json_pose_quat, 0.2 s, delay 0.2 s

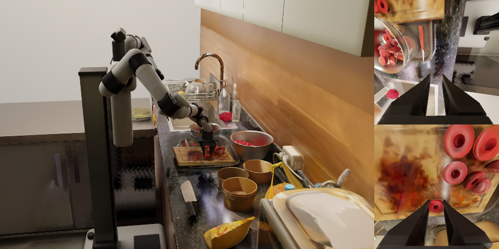R 398 -93 48, 1 0 -100, 100 2 1, 30. L 240 166 158, 17 0 -99, -99 0 -17, 24. Camera 61 -1807 846, 13 93 -34, 99 -14 0
{"right": {"position": [0.398, -0.093, 0.048], "rotation": [0.003, 0.700, 0.714, 0.002], "gripper": 0.030}, "left": {"position": [0.240, 0.166, 0.158], "rotation": [0.060, -0.705, 0.705, -0.059], "gripper": 0.024}}

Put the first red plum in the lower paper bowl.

{"right": {"position": [0.398, -0.093, 0.081], "rotation": [0.000, 0.701, 0.713, -0.001], "gripper": 0.029}, "left": {"position": [0.232, 0.172, 0.159], "rotation": [0.049, -0.709, 0.702, -0.045]}}
